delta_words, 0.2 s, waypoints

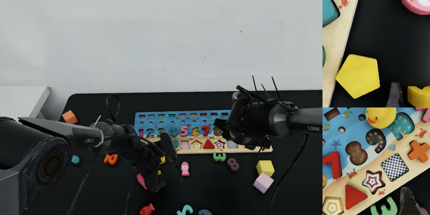R 195 542 376, 23 89 39, 85 1 -53, 35. L -37 625 311, 33 94 5, 27 -4 -96, 52. Camera 642, -4 73 68, 100 5 0

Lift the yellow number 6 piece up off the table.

R right 0 tipaway 0 close 1 L right 0 tipright 1 close 42
